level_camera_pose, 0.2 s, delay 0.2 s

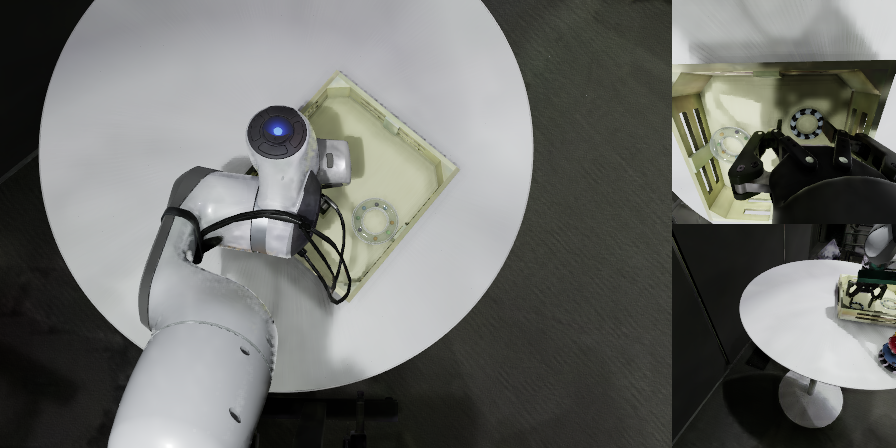R -63 944 166, 1 100 -4, -75 4 66, 73. Camera 963, 0 99 12, 100 0 0
R484736291501600496425504566073

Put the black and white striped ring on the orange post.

R483737294500600500425500566073
